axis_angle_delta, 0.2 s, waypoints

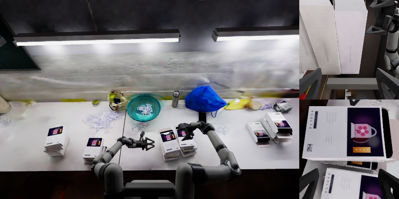R 434 -233 246, -16 62 -77, 97 23 -1, 83. L 396 -16 171, -1 -100 0, 0 0 100, 75. Camera -90 -18 1289, 65 2 -76, 0 -100 -3

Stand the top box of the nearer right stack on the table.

right position: -0.1 0.0 -0.1; rotation: 0.13 0.64 0.76 0.2; gripper: 8.4
left position: 0.0 0.0 0.0; gripper: 7.6
